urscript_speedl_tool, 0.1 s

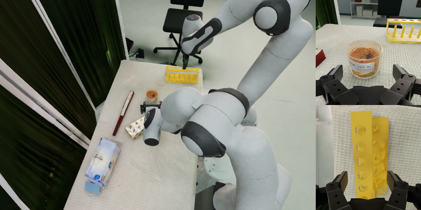R 179 873 857, 0 100 -1, -8 -1 -100, 64. L -28 934 591, 0 38 92, 100 -1 1, 85. Camera 1002, 0 85 52, 100 0 0

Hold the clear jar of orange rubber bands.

speedl(in_tool([-0.002, 0.001, 0.049, 0.00, 0.00, 0.00]), a=5) # right
rq_move(63) # right
speedl(in_tool([-0.004, -0.003, 0.085, 0.00, 0.00, 0.00]), a=5) # left
rq_move(0) # left
